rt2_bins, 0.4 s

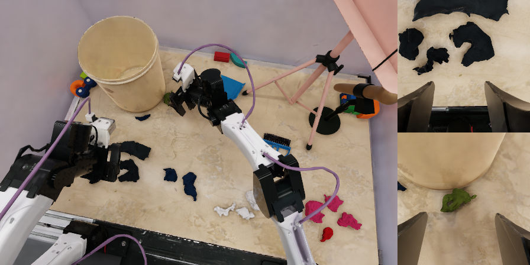R 508 156 74, 35 87 -36, 93 -37 -1, 82. L 205 297 129, 36 -1 -93, -1 -100 0, 61. Camera 147 10 755, 32 6 -94, 19 -98 0

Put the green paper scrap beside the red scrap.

0 131 136 128 128 128 127 19 129 128 127 127 128 128 80
